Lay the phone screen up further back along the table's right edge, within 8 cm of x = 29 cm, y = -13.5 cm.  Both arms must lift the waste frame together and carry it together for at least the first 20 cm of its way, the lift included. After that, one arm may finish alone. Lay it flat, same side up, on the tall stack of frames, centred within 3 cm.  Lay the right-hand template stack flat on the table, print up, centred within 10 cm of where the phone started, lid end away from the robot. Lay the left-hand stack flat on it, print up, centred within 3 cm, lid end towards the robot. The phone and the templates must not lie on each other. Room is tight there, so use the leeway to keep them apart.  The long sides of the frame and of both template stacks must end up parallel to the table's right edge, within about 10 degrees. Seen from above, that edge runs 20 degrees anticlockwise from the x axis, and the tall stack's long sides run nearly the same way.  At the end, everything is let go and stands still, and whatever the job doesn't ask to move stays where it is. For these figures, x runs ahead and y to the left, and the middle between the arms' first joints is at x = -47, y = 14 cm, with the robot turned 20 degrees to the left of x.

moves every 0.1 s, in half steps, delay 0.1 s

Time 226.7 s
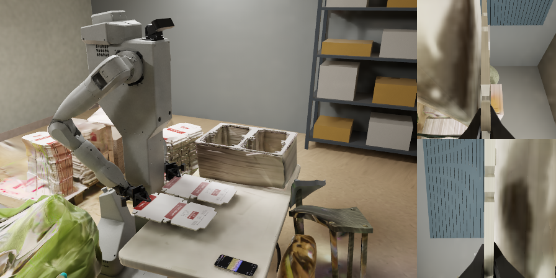C520 R427734669575501434499600501006e317649707 L458735742559502419500400498006e396655854

R506486500496500495494 L502484495
R506492500 L501490497e492500496
R504498499 L502494499e492500496
hold
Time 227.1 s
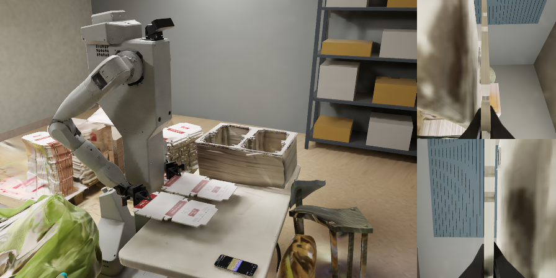C520 R428732669576499434501600499006e317649707 L460733742559499419498400499006e396655854

L496498495
L497498497
hold
hold
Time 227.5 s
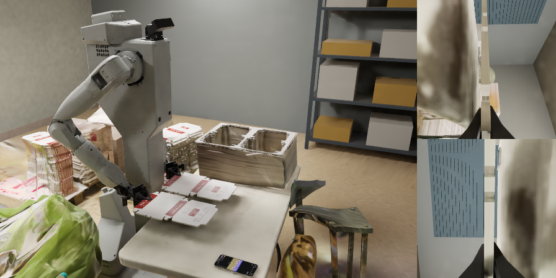C520 R428732669575499434501600499006e317649707 L458733741558499419498400500006e396655854

hold
hold
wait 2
R498498488 L500490500
R497498474 L500482500
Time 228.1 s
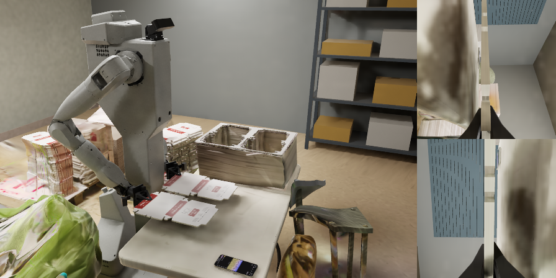C520 R428732669575499434501600499006e317649706 L459732741559499419498400500006e396654855

R491498441 L503458501499500498495
R488498415501498502494 L502440506
R484496391 L502420512501500496495
R483494383 L502408510501500496495
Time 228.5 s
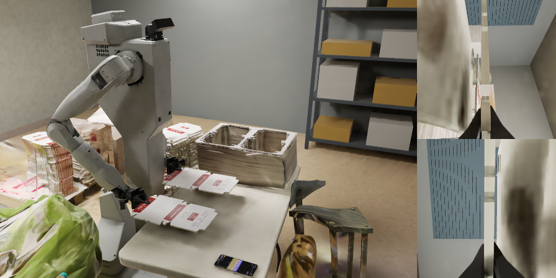C520 R426732654576499435500600499006e316649701 L460720741559497420497400501006e395650860

R485496384500496500494e494498466 L499402509499502496495
R487496388e498500477 L499402509499502496495
R484498391503500501494 L501404508501502496495
R484500393 L503404508501502496495
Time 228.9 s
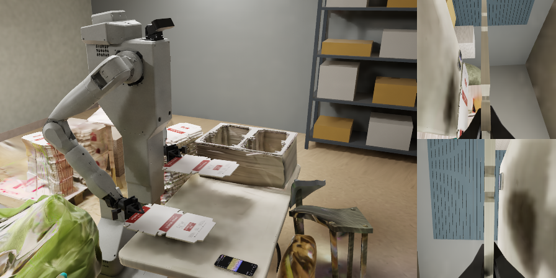C520 R423730631576499435500600499006e316649693 L460700742559494420494400503006e397641869

R487500388501496502494e509508471 L512404509501508496495e560450561
R487492375e515514482 L519404510501514497495e589444568
R488494390501502502494 L540410515504524501495e623434575
R493504417 L557406517504532501495e644422573
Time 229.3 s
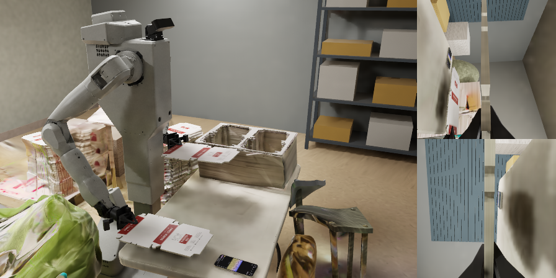C520 R420729607576500435499600498006e317651687 L463684743554494416494400503006e407632879

R501512449505496502494e518518498 L564410519504540501495e661412569
R501512455501500504494e524522513 L565416521505544502495e676400562
R504516475503504503494 L565430527506548504495e681390553
R512528498506502506494 L569438532508552504495e680382543
